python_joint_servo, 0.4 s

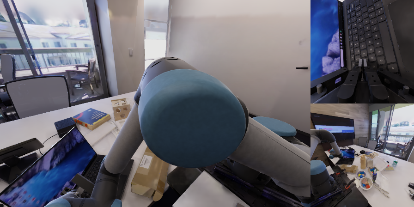R joints -126 -30 93 -168 -125 114, 559 -416 43, -16 -59 -79, -47 75 -46, 1. Camera 516 -1 651, -58 -66 -47, -76 65 3
arm.servo_j([-2.200, -0.522, 1.619, -2.929, -2.181, 1.985])
arm.gripper.move(0.001)

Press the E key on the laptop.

arm.servo_j([-2.195, -0.516, 1.610, -2.925, -2.184, 1.989])
arm.gripper.move(0.000)
